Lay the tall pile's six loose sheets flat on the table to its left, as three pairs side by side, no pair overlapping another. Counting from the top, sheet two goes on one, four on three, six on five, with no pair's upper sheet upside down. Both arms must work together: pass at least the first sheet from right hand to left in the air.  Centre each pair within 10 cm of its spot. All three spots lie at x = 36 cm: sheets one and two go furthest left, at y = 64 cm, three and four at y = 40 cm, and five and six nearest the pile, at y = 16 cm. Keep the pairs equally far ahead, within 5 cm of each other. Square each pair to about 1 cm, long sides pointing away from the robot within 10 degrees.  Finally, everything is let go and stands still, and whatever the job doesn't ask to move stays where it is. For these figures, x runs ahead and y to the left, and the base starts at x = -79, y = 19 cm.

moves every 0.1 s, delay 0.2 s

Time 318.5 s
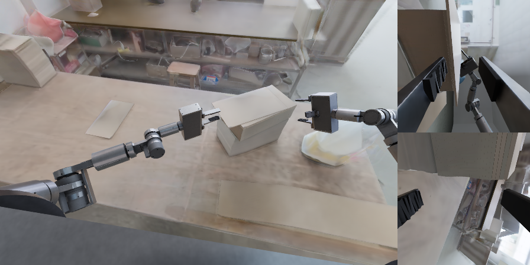C551 R622669418464559572474419553096e678639288 L521655399592500538499400500040e383657327 E508552

L508503504500501501500
L513505507500501501491
L516505509501501500491
L513502506501501500486
L508500504500500500487
L504499501500500500476
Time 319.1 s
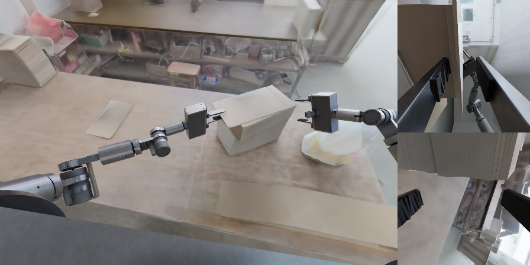C551 R622669418464559572474419553096e678639288 L528658403593500537500400500023e387653331 E508552

L501499500500500500479
hold
hold
hold
hold
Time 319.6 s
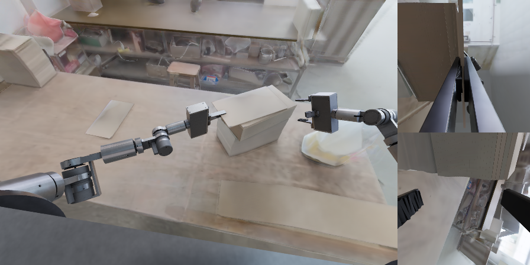C551 R622669418464559572474419553096e678639288 L529657403593500537500400500002e388653332 E508552

L499497499
L497494498
L490490498
L483486498
L470487501500497500498
L458489505500495500498e477516475
L448495508500493500498
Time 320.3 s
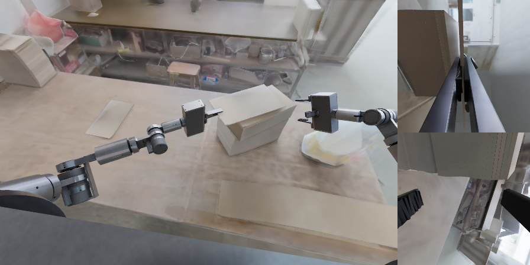C551 R622669417464559572474419553096e678639288 L520652402592500539500400500002e381656328 E508552

L440499511500492500498
L438501511499492500500e463508476
L437501512500492500500
L437501512500492500500
L437501512500492500500
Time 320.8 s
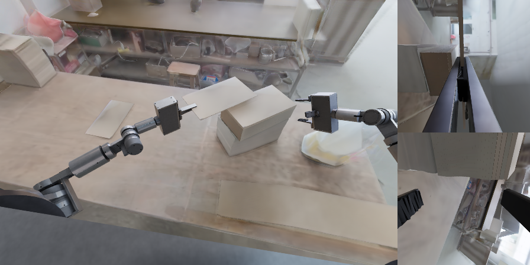C551 R622669418464559572474419553096e678639288 L488650409586500552500400500000e365662314 E508552

L438503512500492500500
L438505512500492500500e470499477
L438509511499492501500e470497478
L438511511499492501500
L439515511499492502500
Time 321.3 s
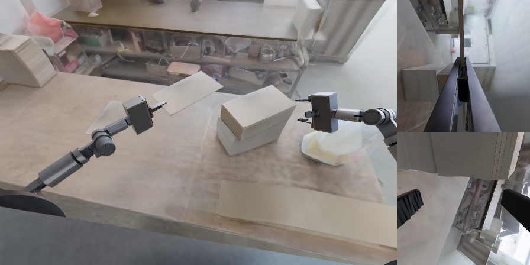C551 R622669418464559572474419553096e678639288 L450653416575500566500400500000e344661302 E508552

L439518511497492503500
L440520511496492503500
L440521511497492503500
L440521511497493503500
L441522511496493504500
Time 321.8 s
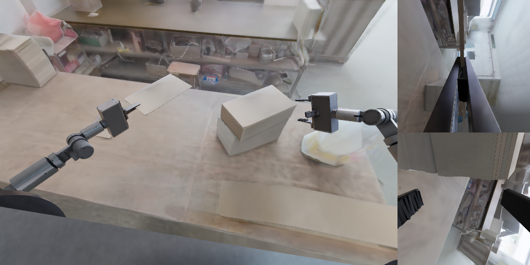C551 R622669418464559572474419553096e678639288 L420662422565506575504400505000e330656295 E508552

L440521512495492504500
L440521511495492503500
L441521511496493503500
L441521511496493503500
L441522511496492503500
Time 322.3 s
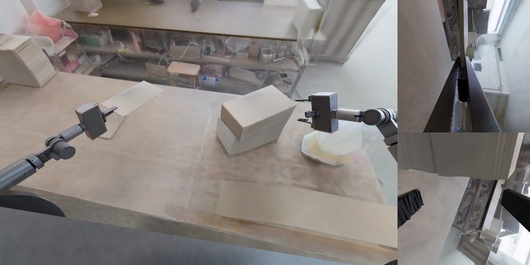C551 R622669418464559572474419553096e678639288 L387674429553517583509401514000e317649291 E508552

L441522511495491503500
L447526509494490503500
L453529508494489503500e510511495
L466528506494490502500e530528491
L478527505494490501500
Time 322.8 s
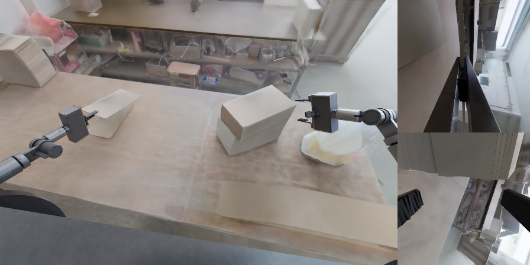C551 R622669418464559572474419553096e678639288 L356689435536528589511404526002e315647290 E508552

L491518503496492500500
L499511501497495500500
L500504501
hold
hold
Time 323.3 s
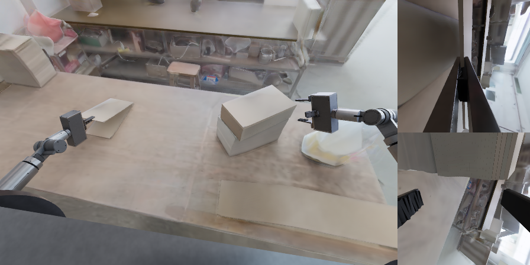C551 R622669418464559572474419553096e678639288 L350698436525536590510407535000e330659287 E508552

hold
R499500500 L501505501
R498500500 L502510501501499500500
R493500498 L501509499499499501519
R489500496 L500508497497500501519
R486500493 L498513494495500501522
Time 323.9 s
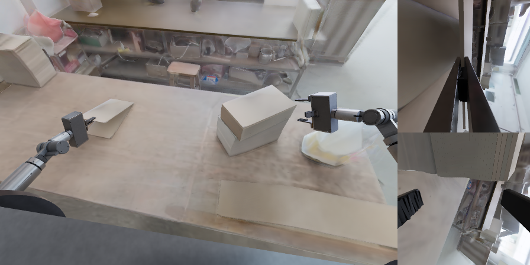C551 R620669417464559572474419553096e678639288 L351702436523537590510407535013e332660287 E508552

R483500491 L497520490492500502517
R483500491 L497522488490500502514
R483500491 L496524486490500502511
R482499491 L496522486491500503506
R482499491 L497520486491500503500e508504499
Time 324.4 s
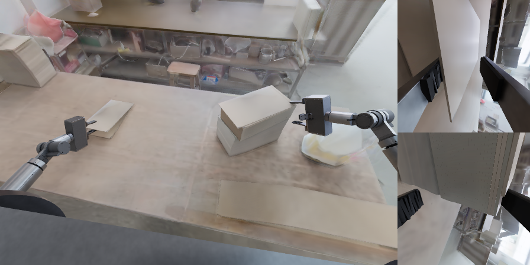C551 R612669413464559572474419553096e676641288 L349713430522551583514414549046e334662286 E508552

R486500493 L498508490496499501500e505503496
R490500495 L498498494
R500498500 L499492489
R508496505 L499484486
R520497510 L510479485502500499500
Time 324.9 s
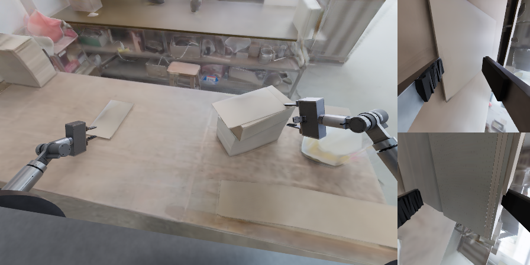C551 R606669410464559572474419553096e675642288 L348716424520557579515418555049e337663283 E508552

R529498514 L522474486504500498500
R529500514 L538476488507501498500
R526502513 L550478490510501497500
R516503508 L556481491510502496500e551516479
R508503504 L559482491510503496500e552513481
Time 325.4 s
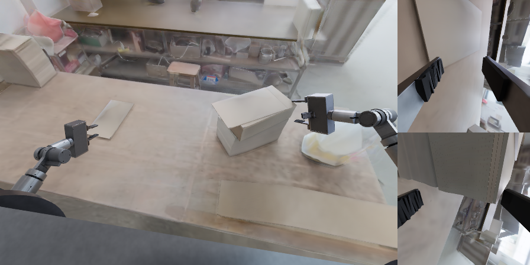C551 R620669417464559572474419553096e677640288 L366702417523546586513411544049e348667271 E508552

R503502501 L561481492511504496500
L561482492511506496500
L560482491510509496500
L561482491510510496500
L560482491510511496496
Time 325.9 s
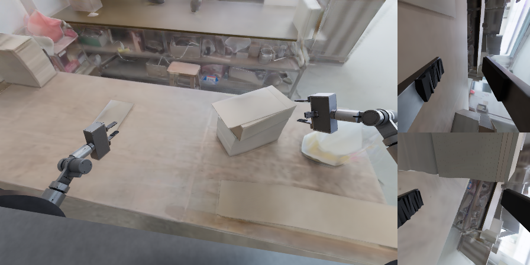C551 R621670418464559572474419553096e678639288 L397692413535526590509403524049e362671265 E508552

L560482491509512495500
L559483491508511496500
L559482491508511496500
L560481491506511496500
L560482492504511498500
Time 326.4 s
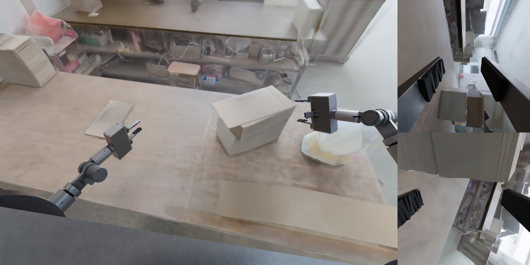C551 R621670418464559572474419553096e678639288 L430681408555506583503400505046e358670270 E508552

L559481492503512498500
L559480492502512498500
L559480492502511499500
L560480492501511500500
L560480492500511500495
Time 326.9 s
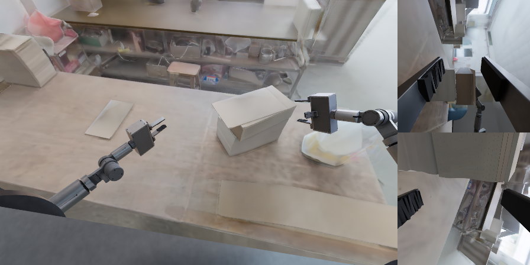C551 R621670418464559572474419553096e678639288 L464671403572500569500400500046e362670284 E508552

L559479492500511500495
L560479492500511500500e528496530
L560479493501511500500e530494531
L557480496501510499500
L555483498500510499500
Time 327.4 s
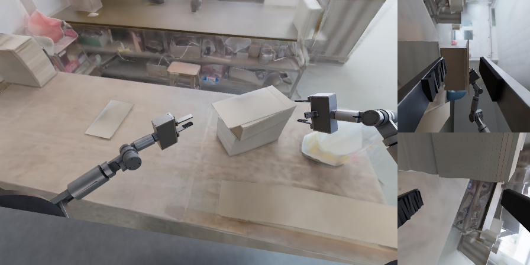C551 R621670418464559572474419553096e678639288 L497661398586500552501400500042e374668301 E508552

L546488502500508500500
L536492507501506500500
L524496506500504500500
L513499506501502501500
L506499503
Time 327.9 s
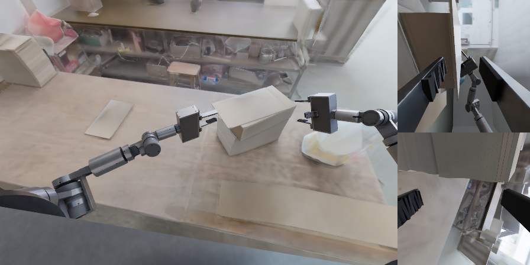C551 R622670417464559572474419553096e678639288 L520656398592500539500400500042e383661320 E508552

hold
hold
hold
L504501502
L508503504499501500500
L512504506499501500490e503485522
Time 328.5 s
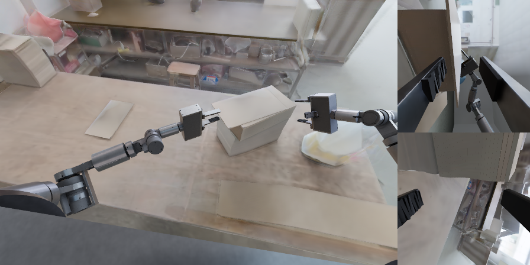C551 R621670418464559572474419553096e678639288 L522657400592500539500400499042e384657326 E508552

L515505509500501500490
L512503506500501500485e506486519
L507500504501500501487
L504499501500500500476
L501499500500500500479
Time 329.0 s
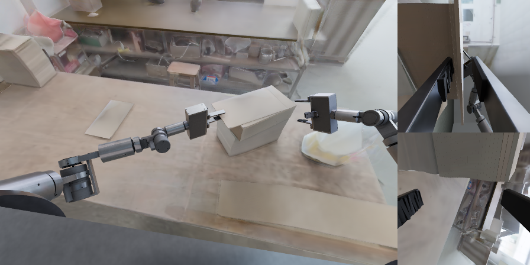C551 R621670418464559572474419553096e678639288 L528659403593500537500400500021e387652333 E508552

hold
hold
hold
L498496499
L496494498
L490490498
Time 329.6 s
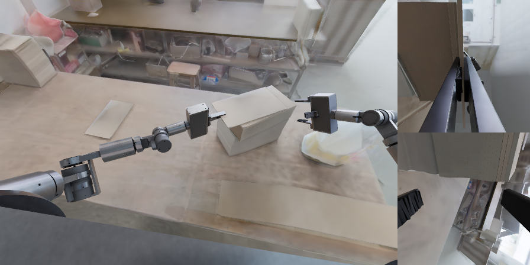C551 R621670418464559572474419553096e678639288 L528658403593500537500400500002e387653332 E508552

L484486498500499500498
L471487502500496500498
L460489504500493499498
L449495507499491499500
L441500510499489500500
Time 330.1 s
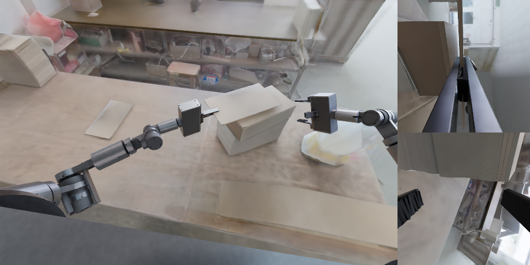C551 R621670418464559572474419553096e678639288 L515652403590500543500400499000e383661320 E508552

L439500512500489500500e489516457
L439501511499489499500
L438501511499488499500
L438501511500488500500
L439502512500489500500
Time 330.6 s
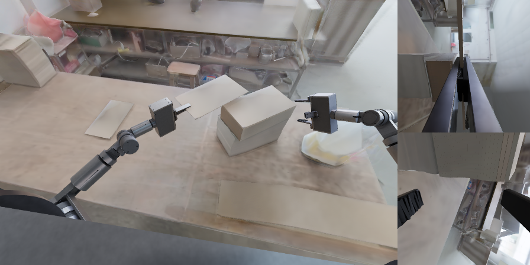C551 R621670418464559572474419553096e678639288 L482651410579500561500400500002e376669298 E508552

L439504512499489500500
L440510511499489500500
L443517510500490500500
L445526510499490501500
L446532510498490502500e489500482
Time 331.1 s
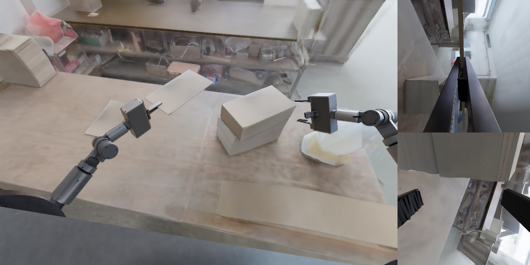C551 R621670418464559572474419553096e678639288 L448655417565499576500400500000e369671285 E508552

L447534509496490503500e494500484
L448534509494490503500
L450536509493490504500
L451538509491490505500
L459540508489489505500
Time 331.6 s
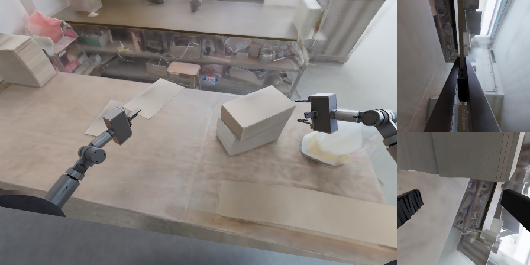C551 R621670418464559572474419553096e678639288 L419674422548510587505401509000e367672277 E508552

L466541507488488504500e549504497
L479536504489490503500
L489531502491491503500
L496521501494493502500
L501511500496496500500
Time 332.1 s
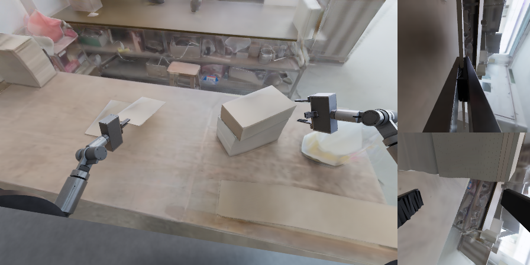C551 R621670418464559572474419553096e678639288 L403696425528533590511405531000e384673275 E508552

L500505500
hold
hold
hold
R500499500501499500500 L501505501
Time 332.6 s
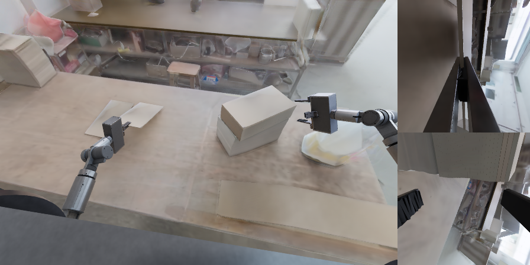C551 R621670418464559572474419553096e678639288 L403699426525536590509407534000e392672276 E508552

R499499500 L503510502500499501500
R495500498 L501510499499499501519
R491499496 L500508497497500501519
R486499494 L498514493494500502522
R483499492 L497519490492500502517
R482499491 L497522487491500502515
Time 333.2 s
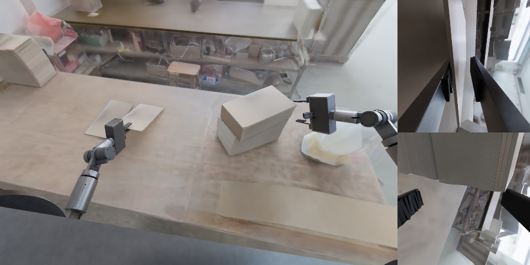C551 R618670416464559573474419552096e677640288 L403706424523541588512409539032e394672276 E508552

R482500491 L496524486490500502511
R482500491 L496522486490500502505
R482499491 L496519486491500502500
R486499493 L498509490496500501500
R490499495 L498499493
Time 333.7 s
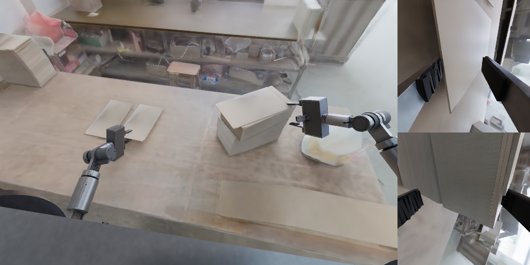C551 R608670411464559573474419552096e676642287 L401718416521558579516418556049e396672275 E508552

R500498500 L498491489
R508496504 L499484486
R519497510 L507478486502505499500
R528498514 L514472487504510498500e473502486
R528500514 L525472491507514497500
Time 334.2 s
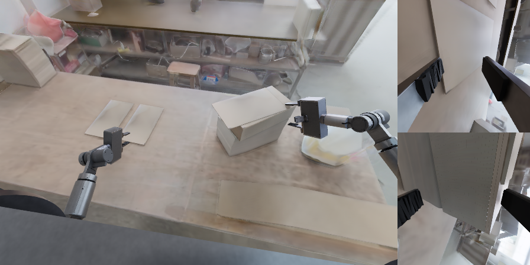C551 R610669412464559572474419552096e676642288 L402711411525556579517417554049e393672271 E508552

R526501513 L535474493510517496500
R517502508 L541474493511515495500
R508503504 L546473494511514494500
R503502501 L550471494512512493500
R500500500 L552470494512509492500
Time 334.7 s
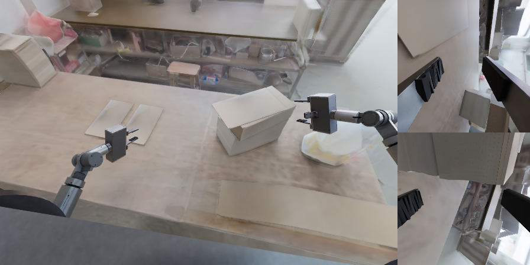C551 R621670418464559573474419552096e678639288 L423695407552537577520407532049e378672267 E508552

L554470493511509491500e497499505
L554469493511510491500
L553469494510509492495
L553470494508509493495
L554469494506510494500
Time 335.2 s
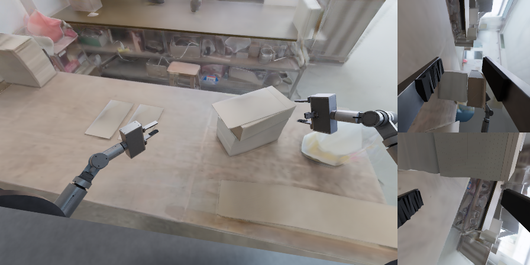C551 R622670418464558573474419552096e678639288 L453678403569510571507401507046e375672272 E508552

L554469494504509496500
L555470494502509498500e538499515
L556472494501509499500e541498516
L557477495501509499500
L559482493500510499500
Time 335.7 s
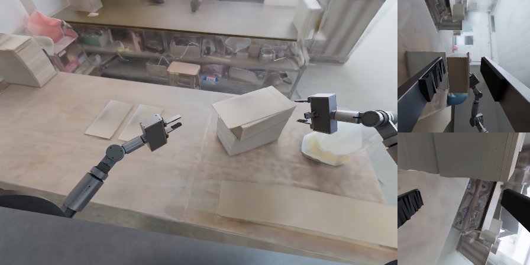C551 R621670418464558573474419552096e678640288 L483662399582501558501400500045e384671284 E508552

L558488496500510499495
L557493499500510500495
L547496504500508500500e528488526
L538497507501506500500e525488523
L524497506500503500500
